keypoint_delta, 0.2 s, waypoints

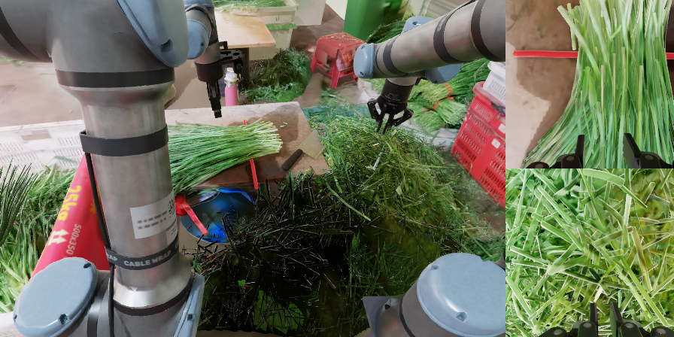R 413 562 764, 0 100 -1, 83 0 -56, 15. L -107 511 787, 8 100 1, 17 0 -99, 38. Camera 658, 0 69 72, 100 0 0

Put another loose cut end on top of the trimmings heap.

R500500500504500497496500502 L440437495506500460492500540
